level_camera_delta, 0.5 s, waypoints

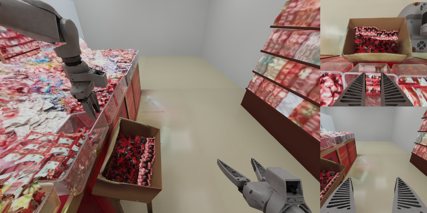R 288 447 293, -1 37 93, 100 -1 2, 119. L -302 359 484, 0 100 9, 3 9 -100, 41. Base. Camera 550, 0 55 83, 100 0 0

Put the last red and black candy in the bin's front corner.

R500500500 L512492500500500501501
